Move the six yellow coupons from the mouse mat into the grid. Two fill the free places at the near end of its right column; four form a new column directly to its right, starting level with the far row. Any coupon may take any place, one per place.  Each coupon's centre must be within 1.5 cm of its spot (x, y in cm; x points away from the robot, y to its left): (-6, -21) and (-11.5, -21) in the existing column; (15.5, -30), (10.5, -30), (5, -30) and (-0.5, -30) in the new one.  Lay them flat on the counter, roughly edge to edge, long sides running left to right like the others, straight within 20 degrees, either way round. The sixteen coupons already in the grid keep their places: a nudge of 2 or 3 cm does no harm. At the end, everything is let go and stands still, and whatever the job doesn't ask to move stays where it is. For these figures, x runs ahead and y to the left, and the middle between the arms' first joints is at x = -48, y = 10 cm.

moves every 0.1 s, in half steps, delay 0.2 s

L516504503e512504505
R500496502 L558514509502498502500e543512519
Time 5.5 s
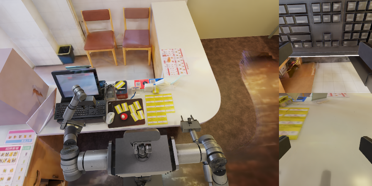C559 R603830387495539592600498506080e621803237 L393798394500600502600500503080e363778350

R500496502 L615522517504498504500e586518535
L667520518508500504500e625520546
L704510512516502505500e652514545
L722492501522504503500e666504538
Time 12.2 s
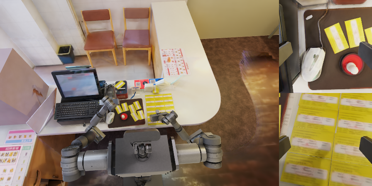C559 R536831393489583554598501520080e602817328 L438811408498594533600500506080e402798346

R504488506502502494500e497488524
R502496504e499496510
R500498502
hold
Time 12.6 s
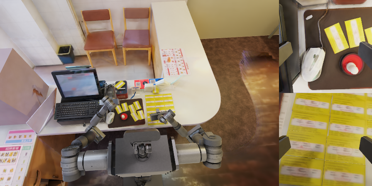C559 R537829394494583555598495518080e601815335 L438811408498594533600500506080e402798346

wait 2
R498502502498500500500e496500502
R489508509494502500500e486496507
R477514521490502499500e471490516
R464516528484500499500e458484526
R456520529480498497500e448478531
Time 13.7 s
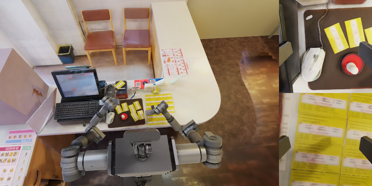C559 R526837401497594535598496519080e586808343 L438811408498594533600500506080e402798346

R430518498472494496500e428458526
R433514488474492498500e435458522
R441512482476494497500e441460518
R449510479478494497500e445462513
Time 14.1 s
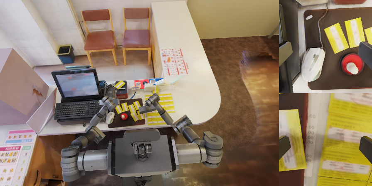C559 R512842401499599515597498523080e572800349 L438811408498594533600500506080e402798346

R457506479482494497500e455468509
R467504482486494497500e466474506
R481500489492496500500e480484503
R492498496e494494502
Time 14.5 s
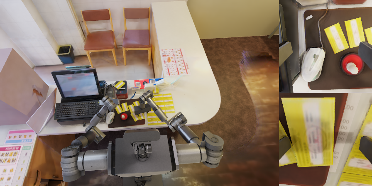C559 R504844397501600501596498527080e563794351 L438811408498594533600500506080e402798346

hold
hold
hold
hold
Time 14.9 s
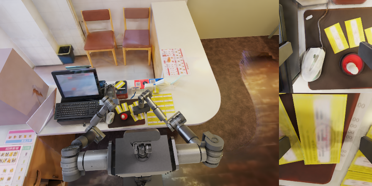C559 R503844397501600500596499528080e561793351 L438811408498594533600500506080e402798346

R498502500500500500460
R498504500500500500460
R498504498500500500462
R498504498500502500477
R496504500500502500493
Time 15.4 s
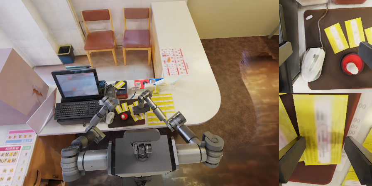C559 R502844397501600500596499528030e561793351 L438811408498594533600500506080e402798346

R496506500e506496508
R498506498e507496510
R502504502
R500504502
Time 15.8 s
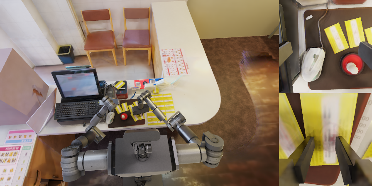C559 R500845395500600499596500528024e561793352 L438811408498594533600500506080e402798346

R500504502
R500504500
R500506500
R500506500
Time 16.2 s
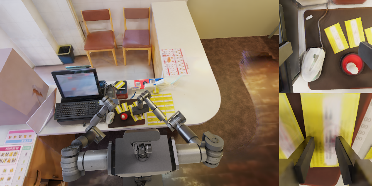C559 R500845396500600499596500528024e561793352 L438811408498594533600500506080e402798346

R500506500
R500506500
R500506500e510498509
R500506500e509496511
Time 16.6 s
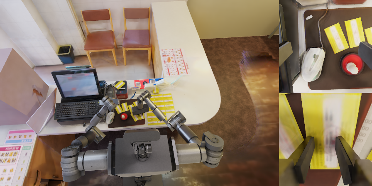C559 R500846396500600500596500528024e562792352 L438811408498594533600500506080e402798346

R504506502
R502506500
R500500500
hold
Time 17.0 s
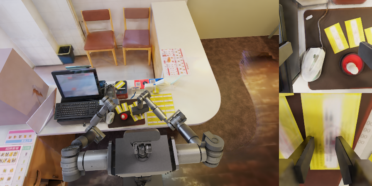C559 R499846397499600500596501528024e563792353 L438811408498594533600500506080e402798346

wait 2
R500504500
R500506500
R508504502
R516502503
R516504503
R514504505
R514502503
R514502503
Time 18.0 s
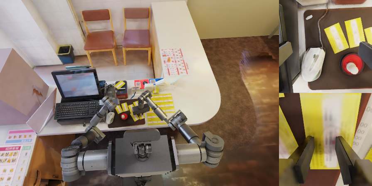C559 R502846398499600501596501528024e565793354 L438811408498594533600500506080e402798346

R512502503
R510502503
R504492500
R502480500
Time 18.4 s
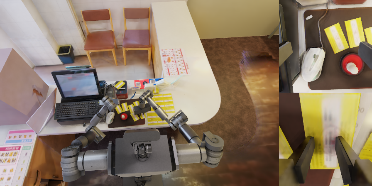C559 R504846398499600501596501528024e566793354 L438811408498594533600500506080e402798346

R498486500500500500539e505492512
R496496500500500500539e506494508
R498500502502500500518
R496500500
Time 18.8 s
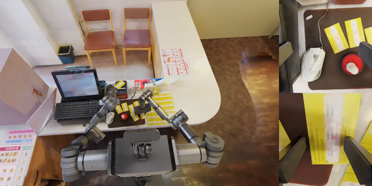C559 R504845397500600499596500528053e567793355 L438811408498594533600500506080e402798346

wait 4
R502502500
R502502500
R504502500
R504504500
R504504502
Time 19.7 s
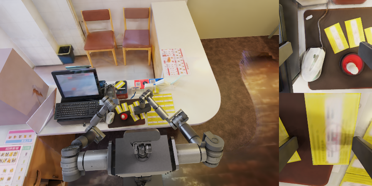C559 R504844397500600500596500528062e567793355 L438811408498594533600500506080e402798346

R504504500
R506504500
R504504500
R504504502
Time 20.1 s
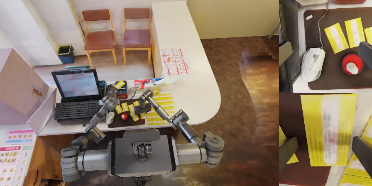C559 R505845398500600500596500527062e568793355 L438811408498594533600500506080e402798346

R504504502498498498500
R504504500
R502502500
R500504500
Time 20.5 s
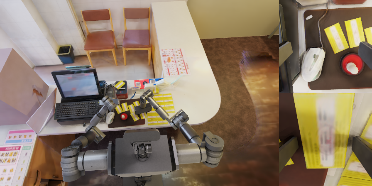C559 R506846398500600500596500527062e568793355 L438811408498594533600500506080e402798346

R500506500
R500506498
R500506500
R500500500
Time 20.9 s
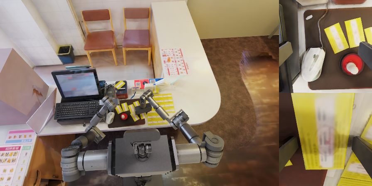C559 R506846398501600500596500528062e568793355 L438811408498594533600500506080e402798346

R500500500
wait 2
R500502500500500500483
R500500500500500500483
R502500500500500500494
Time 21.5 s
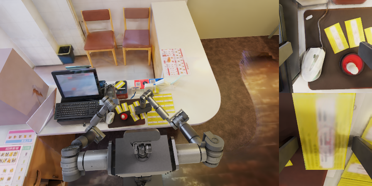C559 R506846398500600500596500528056e568793355 L438811408498594533600500506080e402798346

R500500500500500500495
R500500500500500500495
R500450500500500500505
R500402500
R498434506
R496482506
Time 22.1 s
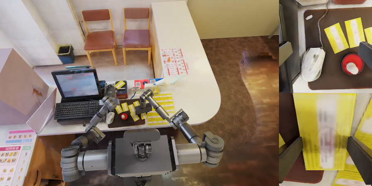C559 R507841397502600498596499528050e568792356 L438811408498594533600500506080e402798346

hold
hold
R506500506500504500500e504500502
R523504525500518500500e514500507
R547510549500536500500e527498514
